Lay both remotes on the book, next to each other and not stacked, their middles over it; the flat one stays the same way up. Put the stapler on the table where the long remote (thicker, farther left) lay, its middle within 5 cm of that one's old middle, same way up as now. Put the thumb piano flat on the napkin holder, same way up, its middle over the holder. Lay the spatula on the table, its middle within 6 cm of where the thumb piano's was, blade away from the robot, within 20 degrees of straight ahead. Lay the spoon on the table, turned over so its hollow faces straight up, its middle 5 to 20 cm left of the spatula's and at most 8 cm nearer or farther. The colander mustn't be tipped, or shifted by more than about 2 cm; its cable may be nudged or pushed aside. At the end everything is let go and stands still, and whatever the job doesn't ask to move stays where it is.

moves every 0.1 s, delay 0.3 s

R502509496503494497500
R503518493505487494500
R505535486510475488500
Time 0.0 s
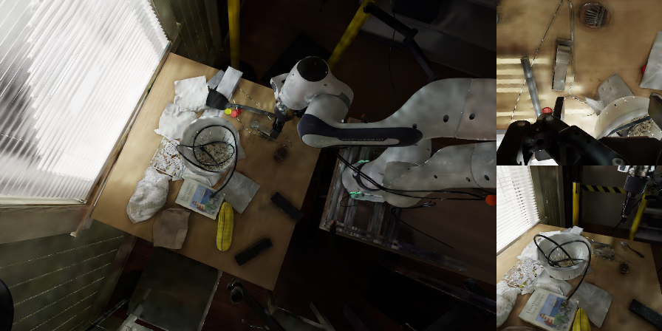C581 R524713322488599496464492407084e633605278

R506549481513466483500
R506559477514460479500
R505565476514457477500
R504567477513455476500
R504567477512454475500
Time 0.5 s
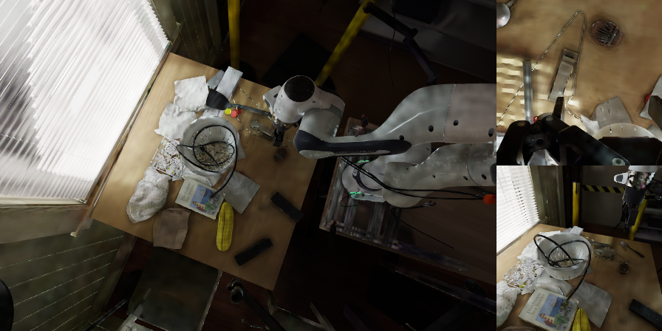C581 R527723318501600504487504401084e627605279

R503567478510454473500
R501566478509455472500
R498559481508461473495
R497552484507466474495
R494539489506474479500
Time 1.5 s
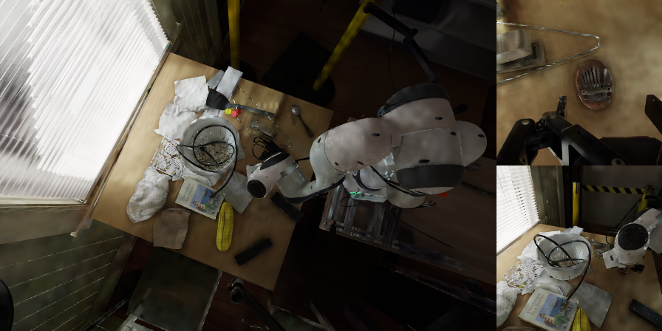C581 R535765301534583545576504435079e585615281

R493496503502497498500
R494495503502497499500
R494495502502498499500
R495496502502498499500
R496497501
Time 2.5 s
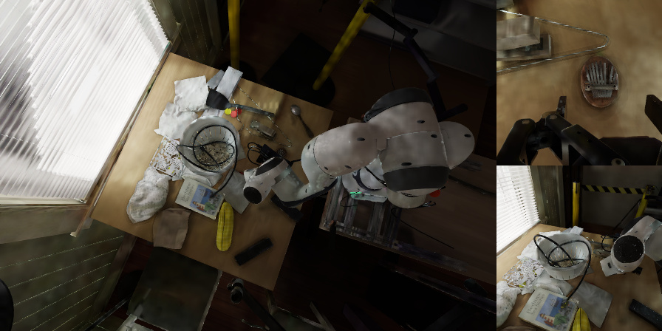C581 R533767300535579551582500443079e579618281

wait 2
R505506506
R510512512
R514520517
R517526519
R515527516
R513526512498502503500
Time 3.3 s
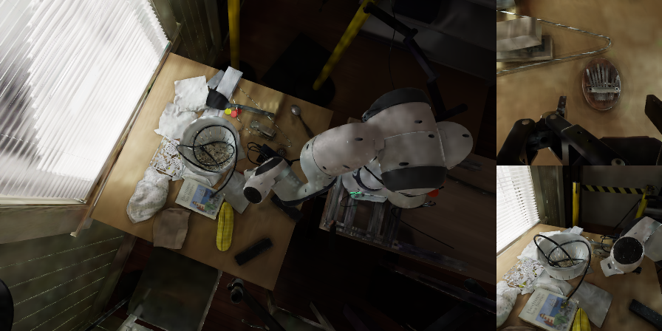C581 R534768302536578552583499444079e578619281

R510521508498502503500
R507516505499502503500
R505511502499502503500
R503507500499502503500
R502505499498502504500
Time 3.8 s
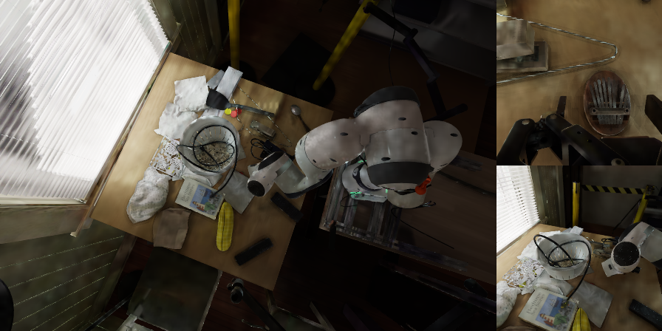C581 R538775308537577552583498444079e575622284

R501504499498502504500
R502504500499502504500
R502503500499502503500
R503502500499501503500
R503501499
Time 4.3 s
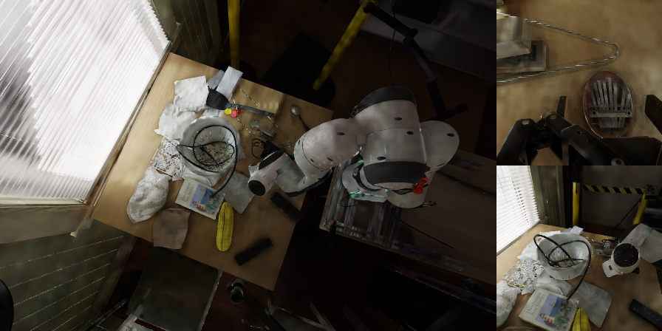C581 R538777309536577552583498444079e573623284

R502500500
R501498500
R500497500
R499496500
R500497500
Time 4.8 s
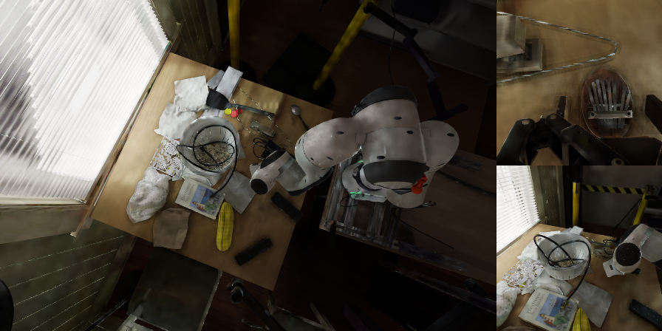C581 R539779309535579551582500443079e573623284

R500498500
hold
hold
hold
hold
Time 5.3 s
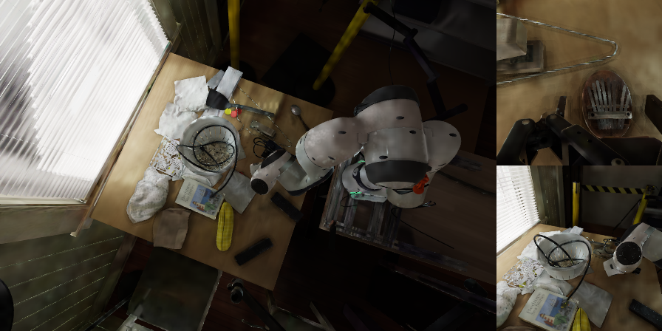C581 R539778309535579551582501443079e574622284

R500500500500500499460
R500500500500500499460
R500500500500500499460
R500500500500500499460
R500500500500500499460
R500500500500500499460
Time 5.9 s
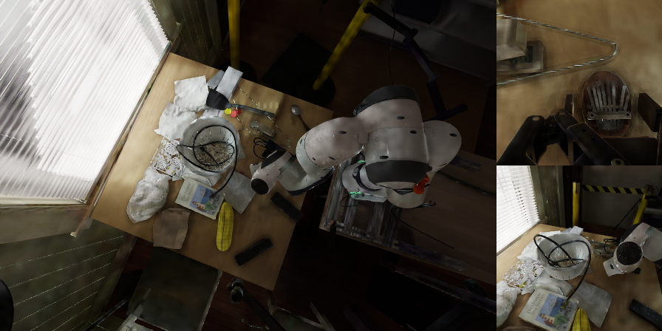C581 R539778309535579551582501443062e574622284

R500500500500500499460
R500500500500500499460
hold
hold
hold
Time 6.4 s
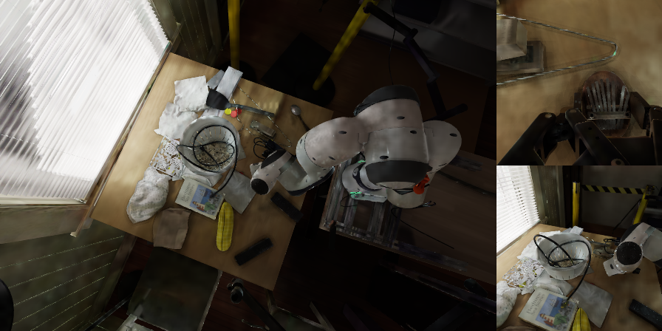C581 R539778309535579551582500443051e574622284

hold
R500487500
R499475499
R492458484501495501490
R485444470502488502490
R477444448504479503490
R474449432506473504490
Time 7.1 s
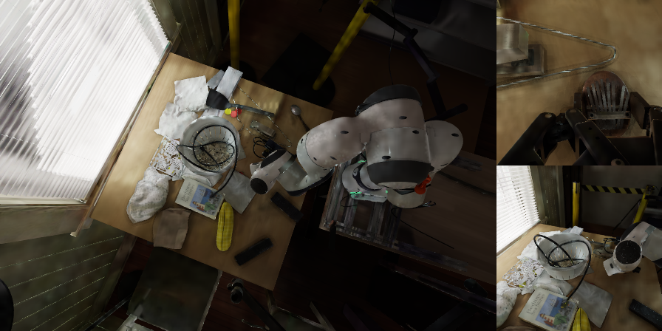C581 R539775309536578551583499444051e576621283

R472457423507470504490
R469463423507468504490
R460467429508468505490
R450469435509468506490
R439474441509471507490
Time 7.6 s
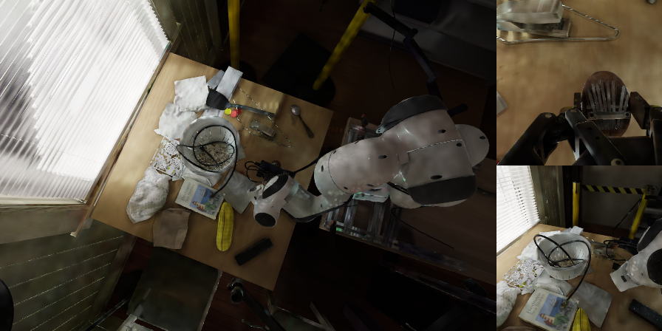C581 R529758287517576562595504469051e586615274

R430479444509473507490
R421488451509477508490
R414496457509480508490
R408505466508484509490
R403510474508487510490
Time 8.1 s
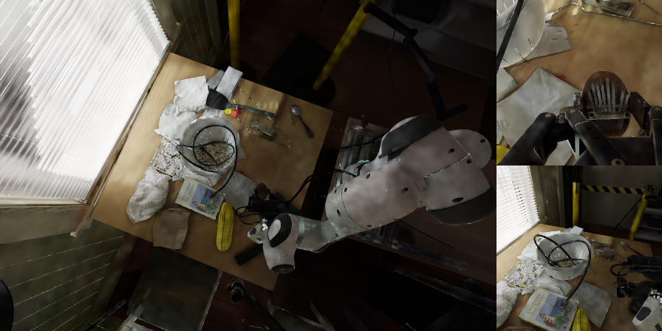C581 R513747263487570570599513505051e588614266

R401515483508491511490
R400517488507493511490
R400519490507495511490
R399518491506495511490
R399518497506496509490
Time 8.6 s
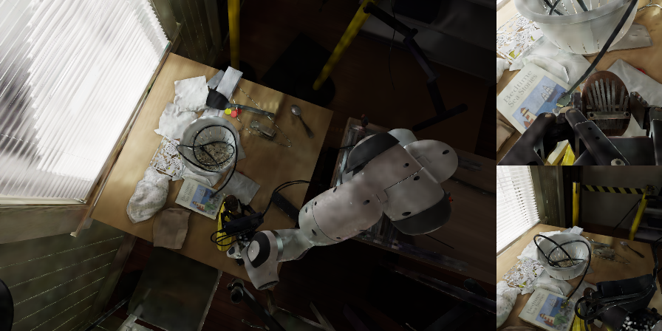C581 R478745251462559571593524529051e573626260

R399517502505496507490
R403516517502497501490
R406516529499498496490
R422515548493500487490
R437514564488502479490
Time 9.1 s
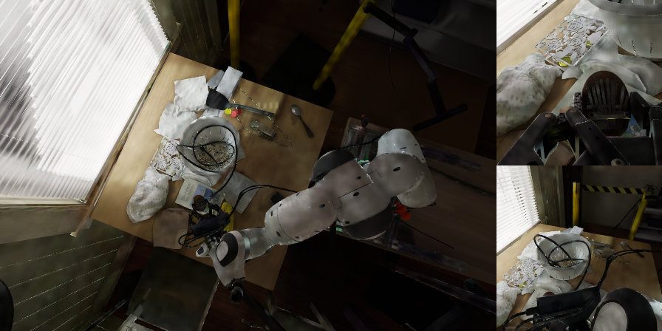C581 R445749252454551573589531535051e558645257

R454519568487503478490
R465524564487502481490
R472534547490501488490
R476542533493499494490
R479541518496499498490
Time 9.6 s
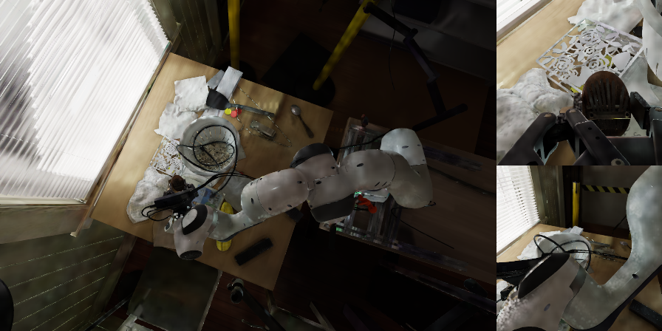C581 R424751272467562571594515531051e549661264

R481537511497498500490
R483527506497498502490
R484519504497498502490
R486511502498498502490
R488506499498498502490
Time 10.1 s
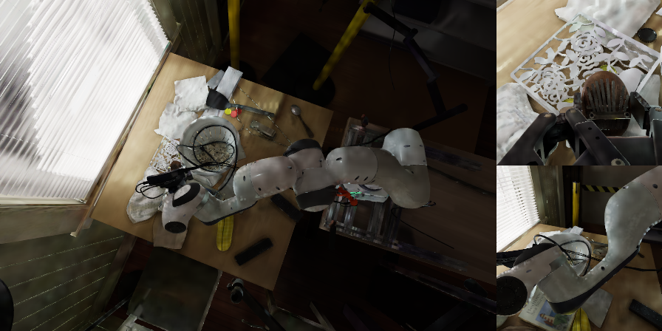C581 R419762290477570568596505528051e544676271

R490505497498498502490
R492504496498498502490
R493504496498498502490
R493505495498498502490
R494504497
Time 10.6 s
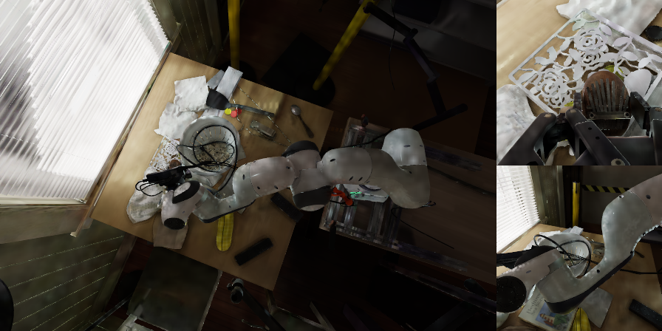C581 R417765292476570567596506528051e544681271

R496504498
R497502499
R499502500
R500502500
R501502500
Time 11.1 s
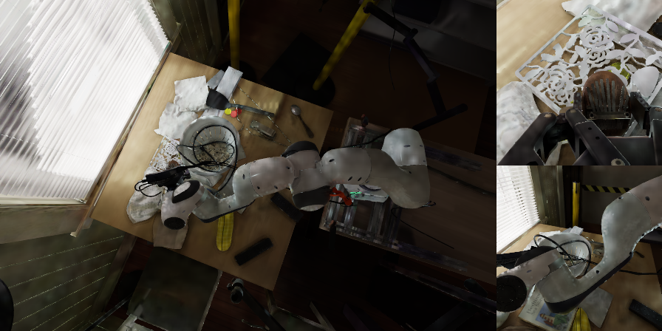C581 R415766291474571566595508529051e544682271

R501503500
R501503500
R501502500
R501502500
R501502500
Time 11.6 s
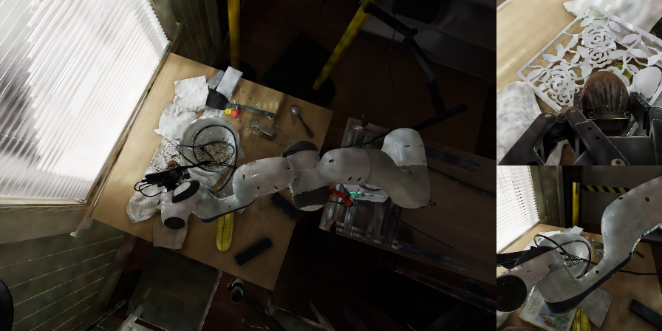C581 R415765291474571565595508530051e544683271

R501502500
R501502500500501500514
R501502500500501500513
R501502500500501500513
R500500500500500500507
R499496500
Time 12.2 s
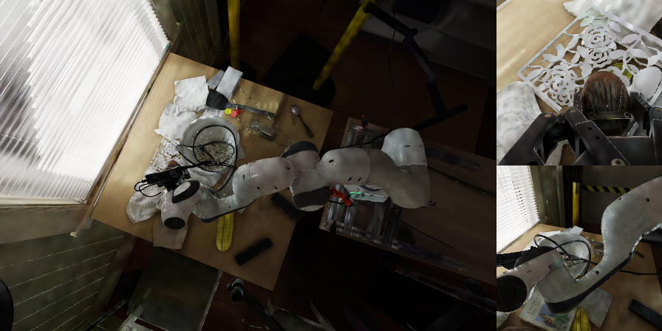C581 R415766291474571565595508530054e544683271

R499496500
R499496500
R499496500
R499496500
R500496500
R500497500
R504490492
R507482485
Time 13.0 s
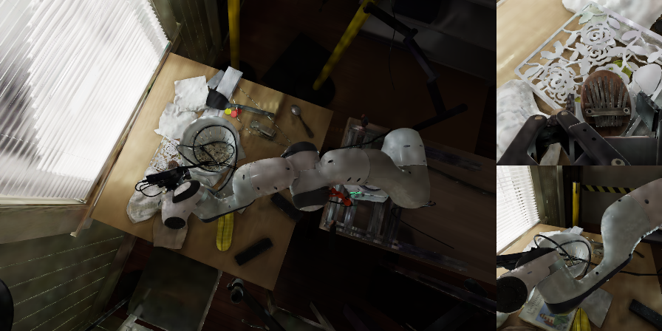C581 R415767291474571565595508529064e544683271

R508470476499501501500
R511460471498502501500
R502450475490506503500
R494443483484509504500
R490435487474515508500
R487431489466519510500
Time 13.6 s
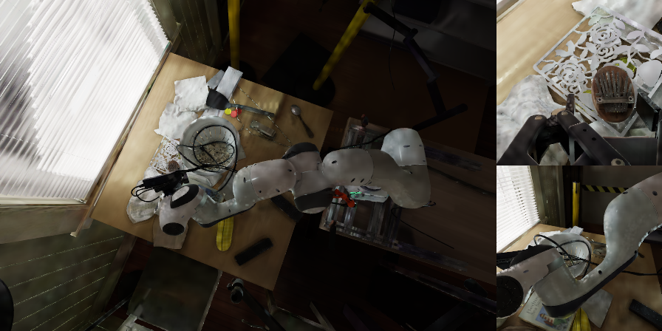C581 R413759284471572563595512530064e544679270

R504444487467519510500
R511465490478515506500
R528479483481515505500
R550495473484514504500
R571502468485515503500
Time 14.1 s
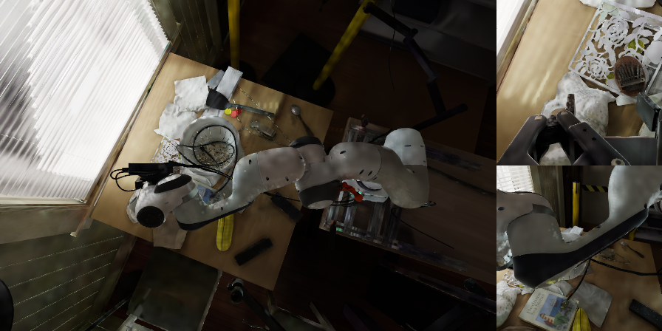C581 R408736278471586541595530505064e545669273

R592509470489514500500
R611521472492513496500
R629541471495512492500
R640558469496511490500
R645564471497511490500
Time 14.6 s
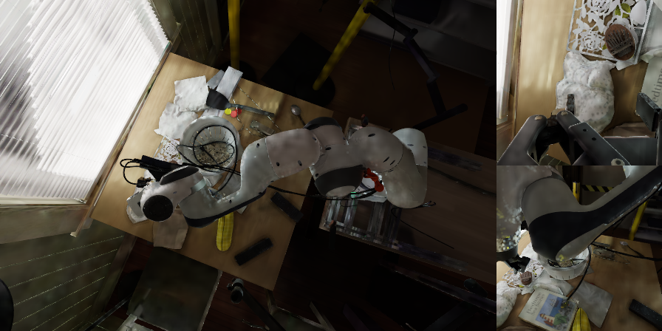C581 R413728270466590528590540482064e551652280

R642557475497511491500
R632541480496512494505
R618523484496513498505
R608514481496514500506
R603513476495515500500
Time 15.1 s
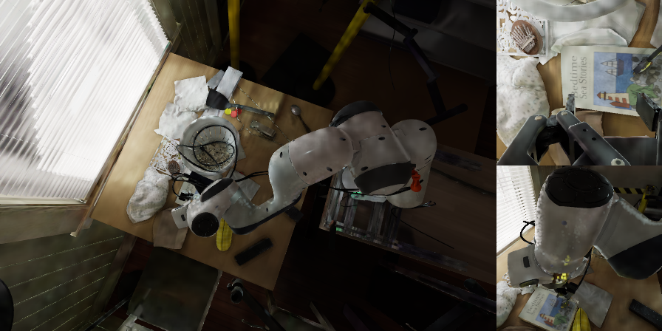C581 R452742256475594523588532464064e567629280

R596514465494516500500
R589515456492518500500
R576516445490519500500
R565516438489521500500
R549516432487522500500
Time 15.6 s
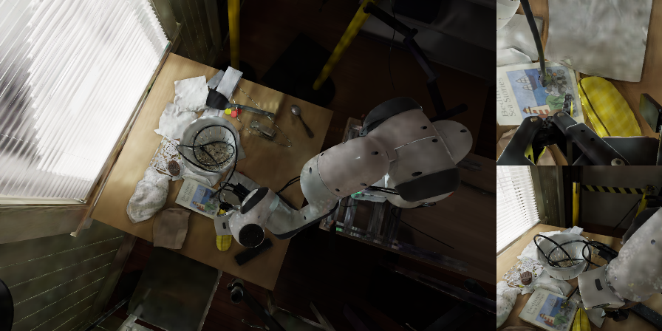C581 R483750245480596520581528448069e579618277

R538516428486522500500
R525515433487520499500
R516516439488518499500
R508514452491514498500
R503512463493511498500
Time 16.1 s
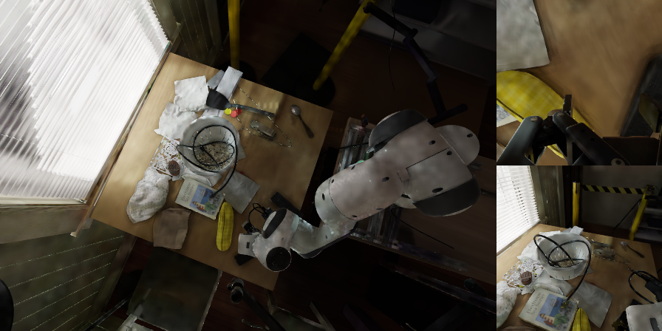C581 R505756216483598507563516424069e583617270

R501510475495508498500
R501509482497506499500
R502507490499504499500
R503506495
R503504499
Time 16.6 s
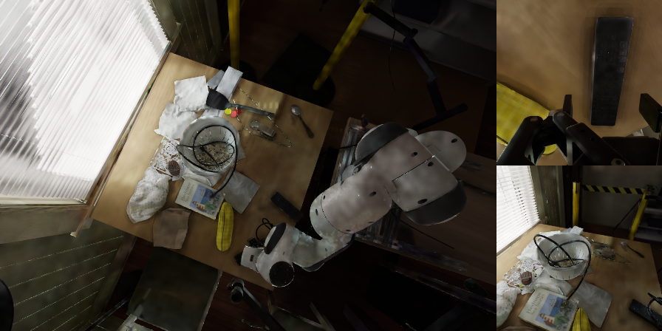C581 R507759200484599498550506414069e578620265

R503504501
R503503502
R504504502
R504503501
R504502501
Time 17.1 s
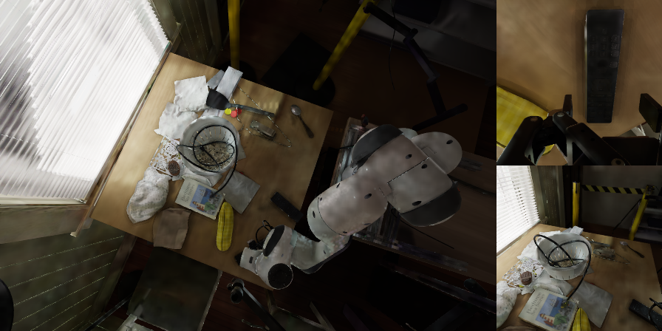C581 R506760197484599497548505412069e577621265

R503501501
R502500502
R501500503
R501500503
R501500502
